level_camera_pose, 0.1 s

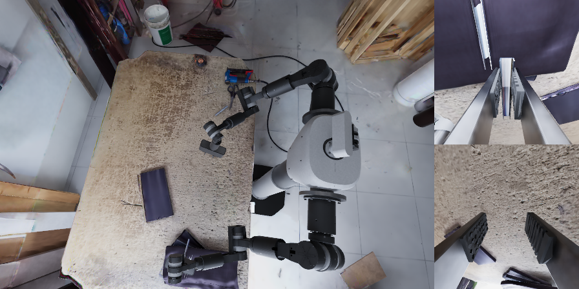R -43 1272 346, -19 98 -2, 93 17 -32, 45. L -178 1302 -233, -2 99 10, -96 -5 26, 12. Camera 1436, 0 95 31, 100 0 0
R489818337481598498593517468045 L456825192498599510404495526012

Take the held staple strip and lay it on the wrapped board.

R490819336482598498593517468046 L463829178501599514403498524000
